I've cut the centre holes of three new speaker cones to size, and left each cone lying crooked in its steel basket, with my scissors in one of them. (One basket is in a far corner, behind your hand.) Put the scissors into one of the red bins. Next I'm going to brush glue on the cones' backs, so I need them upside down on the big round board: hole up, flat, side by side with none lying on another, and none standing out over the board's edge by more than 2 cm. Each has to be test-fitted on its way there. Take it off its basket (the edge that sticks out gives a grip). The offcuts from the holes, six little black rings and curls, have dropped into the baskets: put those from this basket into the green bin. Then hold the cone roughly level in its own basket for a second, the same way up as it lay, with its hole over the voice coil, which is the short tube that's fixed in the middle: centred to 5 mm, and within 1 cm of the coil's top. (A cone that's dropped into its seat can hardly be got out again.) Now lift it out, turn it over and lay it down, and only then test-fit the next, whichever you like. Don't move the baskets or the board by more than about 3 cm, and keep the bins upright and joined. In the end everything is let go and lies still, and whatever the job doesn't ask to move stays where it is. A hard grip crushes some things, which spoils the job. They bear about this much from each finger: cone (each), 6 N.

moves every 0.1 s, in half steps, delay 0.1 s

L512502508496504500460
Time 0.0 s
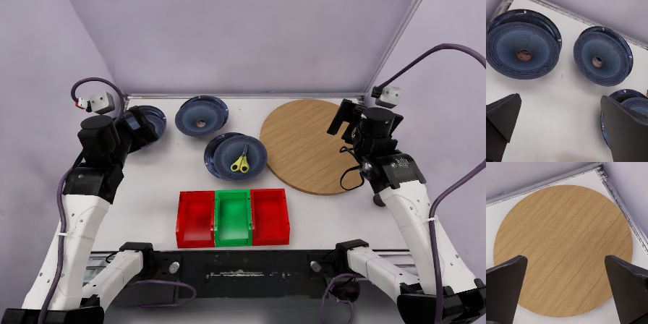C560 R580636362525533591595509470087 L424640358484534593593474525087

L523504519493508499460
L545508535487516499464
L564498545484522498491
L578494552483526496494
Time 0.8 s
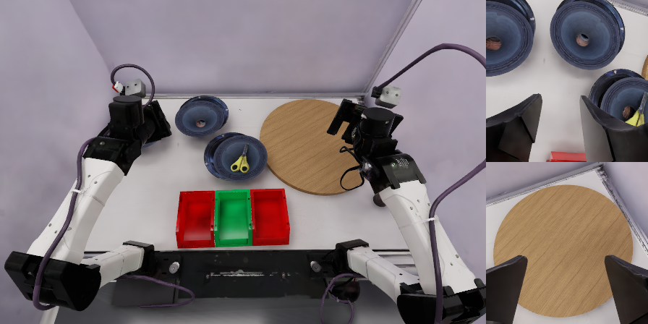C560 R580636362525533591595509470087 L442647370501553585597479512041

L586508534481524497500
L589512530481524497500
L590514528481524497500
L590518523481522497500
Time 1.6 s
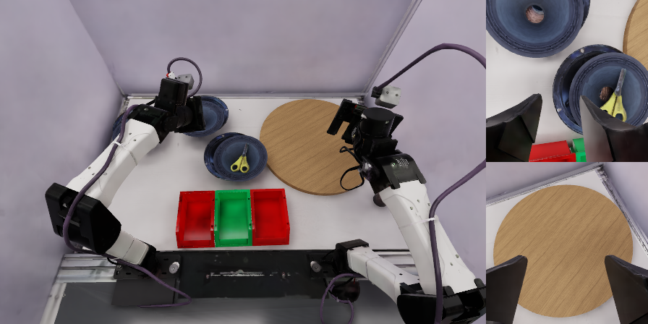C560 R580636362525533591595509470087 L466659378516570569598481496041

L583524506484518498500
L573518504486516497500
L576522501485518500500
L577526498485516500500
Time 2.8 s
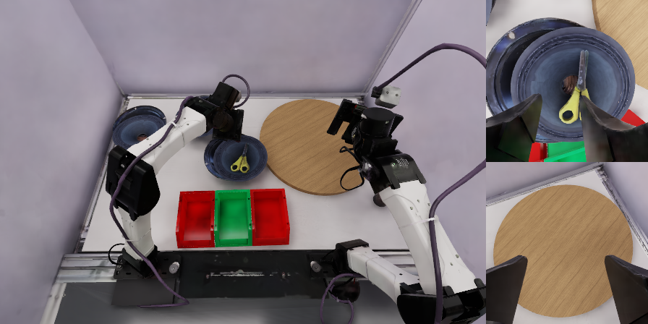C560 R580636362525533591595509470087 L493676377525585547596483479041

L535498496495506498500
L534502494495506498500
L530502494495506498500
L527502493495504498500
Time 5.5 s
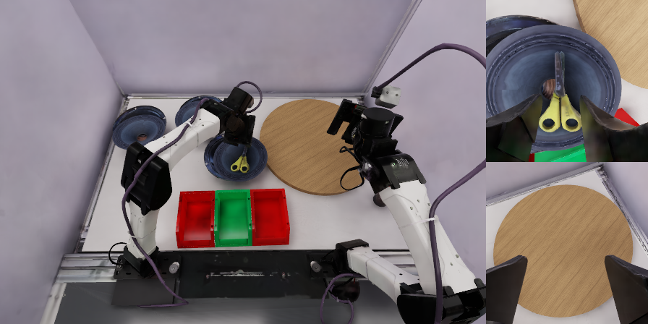C560 R580636362525533591595509470087 L502684375527587541595482475041

L506546504
L504538505
L503534503
L503536501
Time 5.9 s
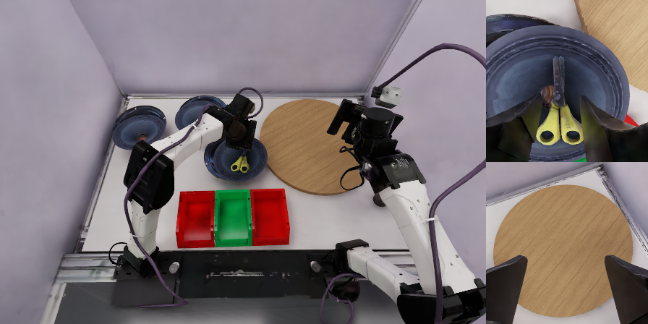C560 R580636362525533591595509470087 L503689376528586542595482474041

L500538500
L499540498
L497536499
L497532497
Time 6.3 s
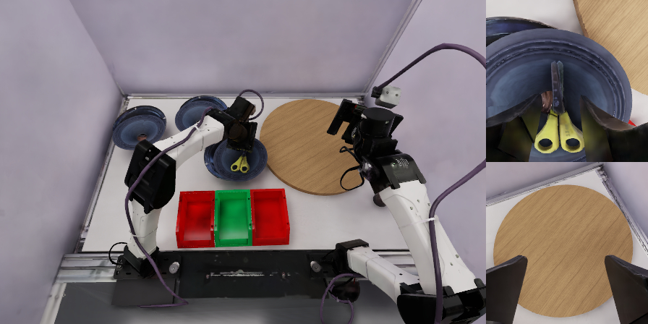C560 R580636362525533591595509470087 L503691376528586542595482474041

L497530499
L495526498
L495524498
L494524496
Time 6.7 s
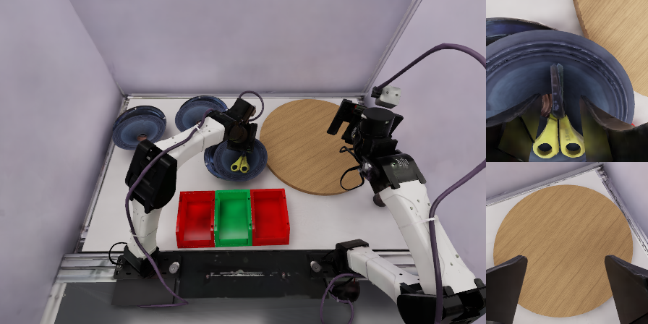C560 R580636362525533591595509470087 L504692376529586542595481474041

L494522496
L494522496
L493522494
L494518496
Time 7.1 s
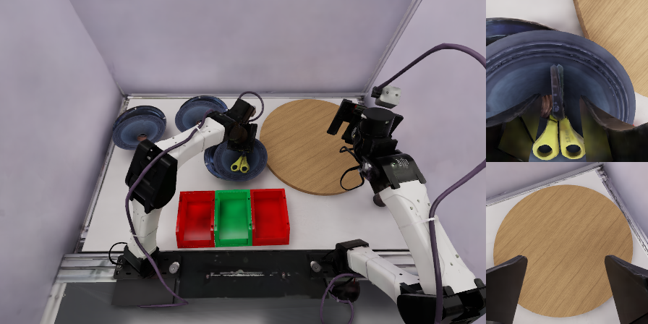C560 R580636362525533591595509470087 L504694376528586542595481474041

L497510499
hold
hold
hold
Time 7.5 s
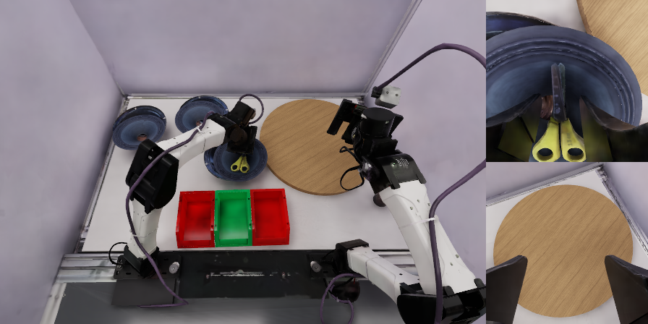C560 R580636362525533591595509470087 L504695376528586542595482474041

hold
hold
L497500499500500500466
L499500498500500500466
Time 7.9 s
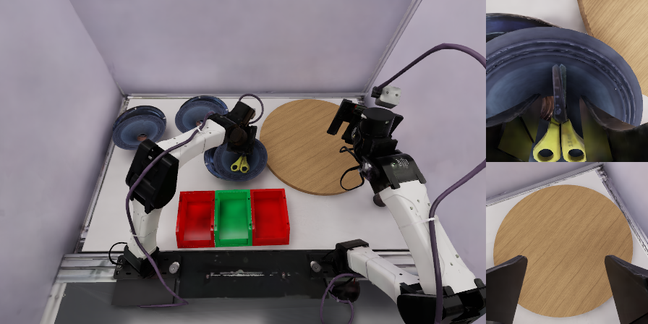C560 R580636362525533591595509470087 L503695376528586542595482474031

L499500498500500500476
L500498500500500500493
L500498500500500500493
L500498500500500500493
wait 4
L500488500
L500478500
L500460500
L500442500
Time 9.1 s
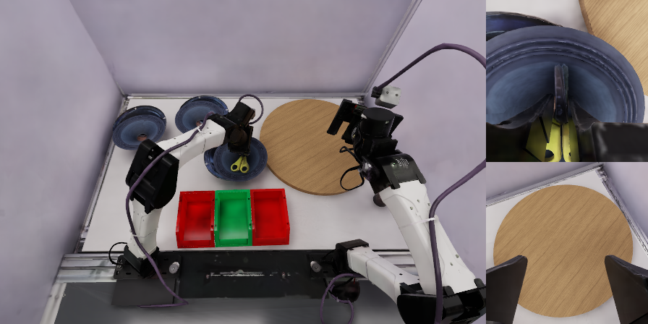C560 R580636362525533591595509470087 L503695375527587541595483475015

L493426488500498500490
L485420474500496500490
L469428446496492502490
L459422428496490502490
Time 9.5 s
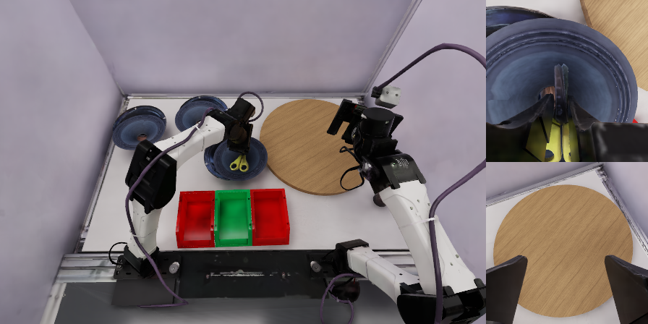C560 R580636362525533591595509470087 L502690373525589539596484476015

L461428432500490500490
L452444427497490503490
L449460426495488504490
L443472420492486508490
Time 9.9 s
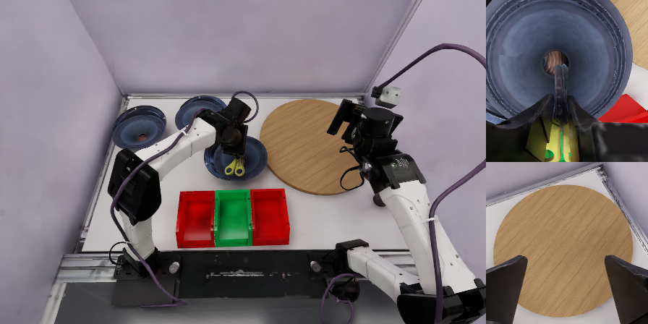C560 R580636362525533591595509470087 L496682363523589540597484480015

L438474415492486508490
L438472415495486504490
L437474418495486504490
L436482419496486506490
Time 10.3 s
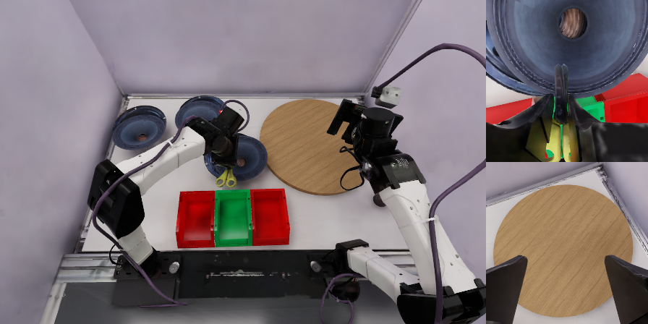C560 R580636362525533591595509470087 L488681350517591537598487487015

L436486420494486507490
L441494427495486509490
L439500426495486509490
L437504427495486509490
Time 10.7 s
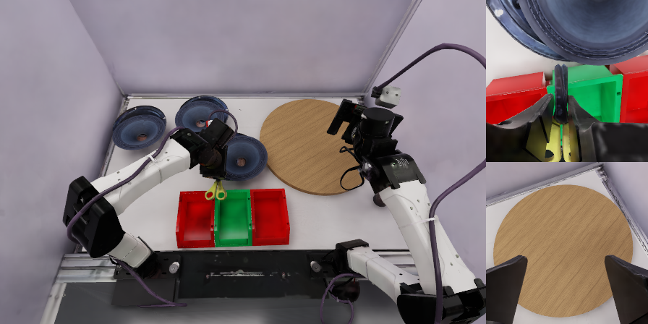C560 R580636362525533591595509470087 L480680340513592536599489492015

L440506434497488508490
L438508435497488508490
L438514435497488508490
L449514445497490508490
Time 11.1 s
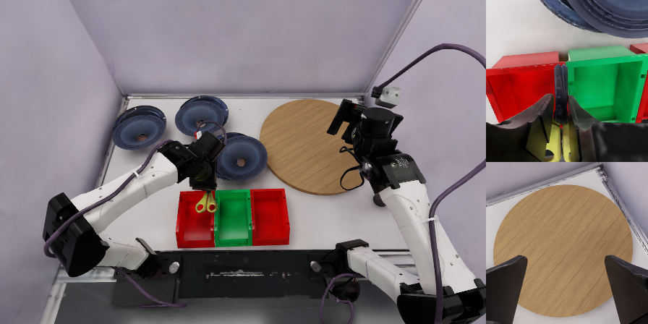C560 R580636362525533591595509470087 L472682330508593535600492498015

L447522446497490508490
L448528448497488508490
L449548452497490508490
L460554461499492507490
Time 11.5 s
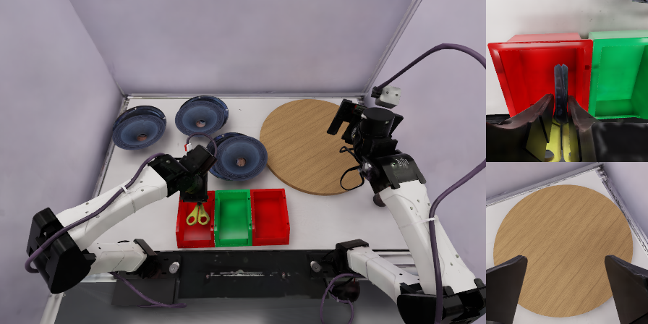C560 R580636362525533591595509470087 L465687321503595532600496502015

L478560483502494504490
L493562499
L502558510506496498490
L505556513506498498490
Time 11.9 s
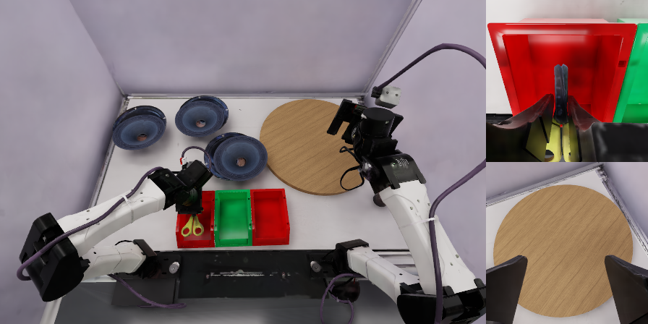C560 R580636362525533591595509470087 L461697318501595531600498504015

L505552513
L505548511
L502532510
L502526510
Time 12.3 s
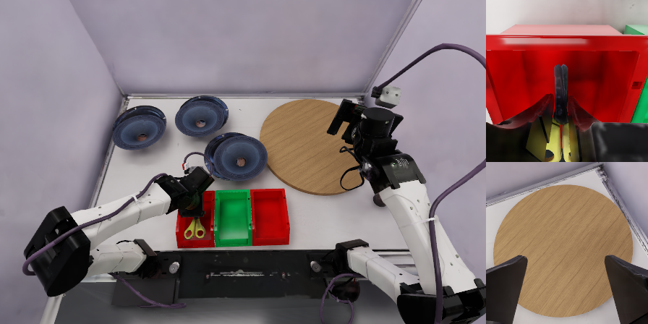C560 R580636362525533591595509470087 L462705318501595531600498504015

L500522506
L498524505
L494524502
L494522502
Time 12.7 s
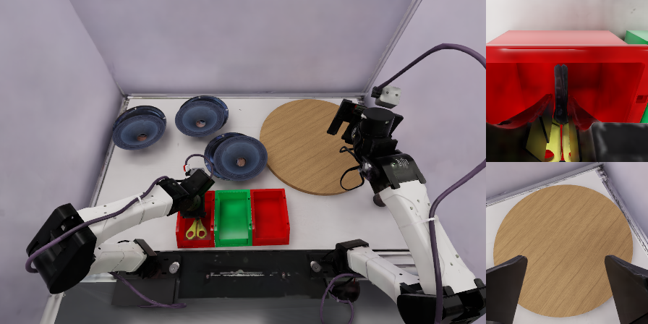C560 R580636362525533591595509470087 L462708319502595532600496504015

L494520502
L494518500
L494518500
L494512500
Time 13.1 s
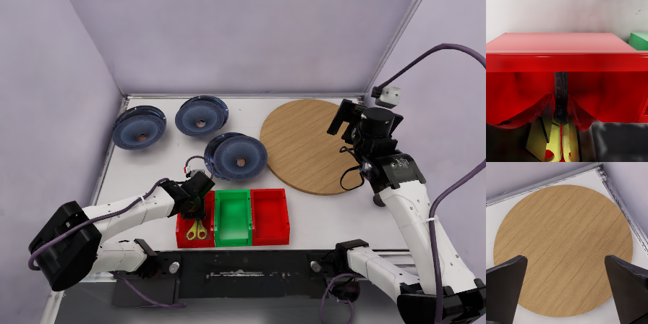C560 R580636362525533591595509470087 L462710319502594533600496504015

L494510500
L494506500
L493506499
L490506498
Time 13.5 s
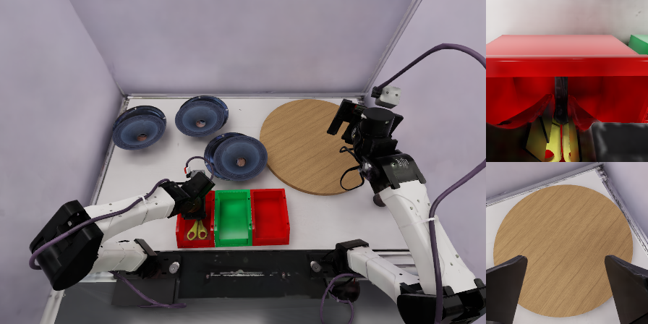C560 R580636362525533591595509470087 L463711319503594533600496504015

L490506498
L492504497
L494502500
L496500500
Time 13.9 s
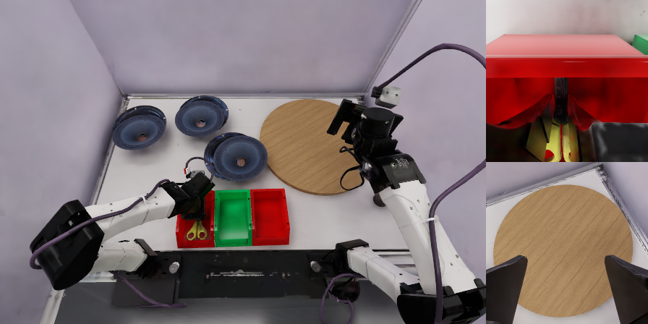C560 R580636362525533591595509470087 L462711319502594533600497504015

hold
hold
R491506510502498506500 L497500499500500500518
R482514518503494512500 L497500499500500500518
R465526536505490522500 L499500498500500500516
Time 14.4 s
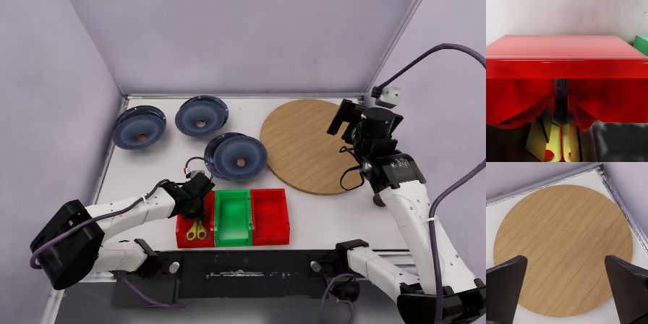C560 R579637362525534591595509471087 L462711319501594533600497504030

R453534548508486529500
R440538558512482538500 L502486499
R433536563514480544500 L501472502
R445516551516484539500 L502470504
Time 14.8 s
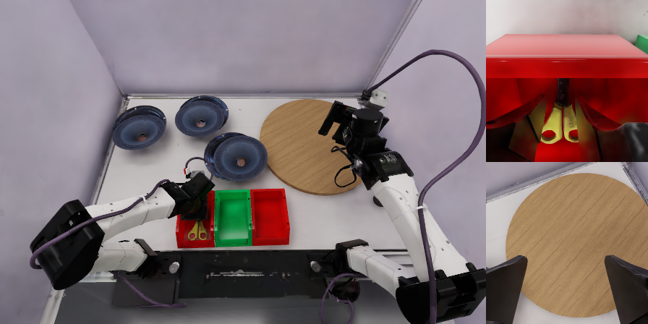C560 R572646368514538592595521477087 L461711318500595532600498504031

R443512550516482543471 L508442510
R438512550517480547471 L515418515505500496500
R452506540516484539479 L515426515505500496500
R446518538513482540500 L511422511
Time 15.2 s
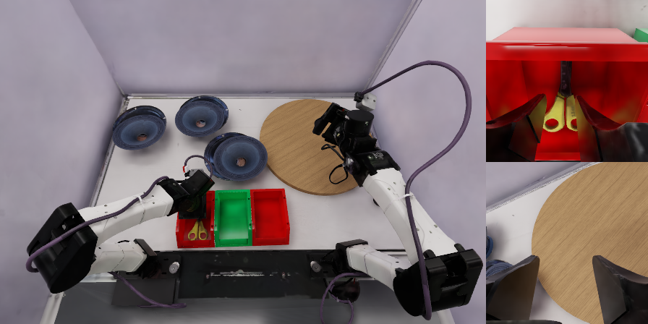C560 R565652374500537593591538485059 L462704319501594533600497504031

R440516534512480545500 L501426502
R434520534513478551500 L500420500
R431530531510474554500 L501414502
R431526522508474555500 L499422498
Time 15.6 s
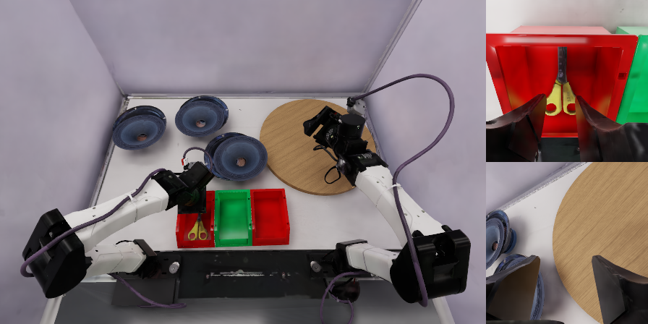C560 R557661378485537592583555492059 L462695319501595533600498504031

R431518516508472555500 L496430495
R431512507508472555500 L496440495
R433512500506470556500 L497444497
R437514489503470555500 L499452498
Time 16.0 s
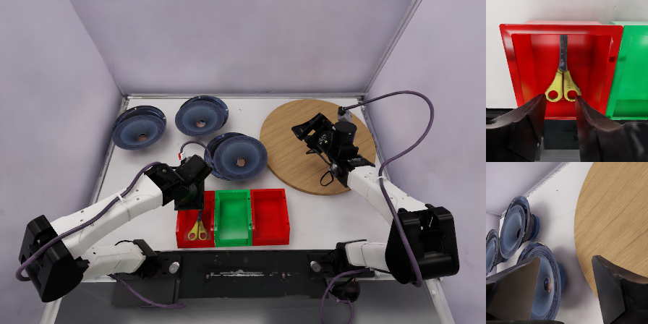C560 R547671378464533587566575498059 L461687318500595532600499504031

R441512483503468555500 L500458500
R443508474500468552500 L503466501
R447504468500468552500 L503472503505500496500
R451502462499468548500 L507474506505500496500
